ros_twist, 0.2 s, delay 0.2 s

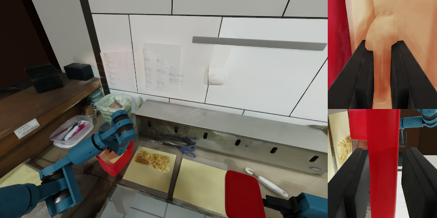R 267 -357 158, 28 96 0, -1 0 100, 19. L 521 268 108, 24 37 -90, -47 -76 -44, 8. Base. Camera 58 1 689, 81 0 -58, 0 -100 1

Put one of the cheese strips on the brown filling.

right_twist: {linear: {x: 0.000, y: 0.000, z: 0.000}, angular: {x: 0.00, y: 0.00, z: 0.00}}
right_gripper: {position: 0.007}
left_twist: {linear: {x: -0.012, y: -0.005, z: 0.038}, angular: {x: 0.02, y: 0.02, z: 0.01}}
left_gripper: {position: 0.000}
cmd_vel: {linear: {x: 0.000, y: 0.000}, angular: {z: 0.00}}
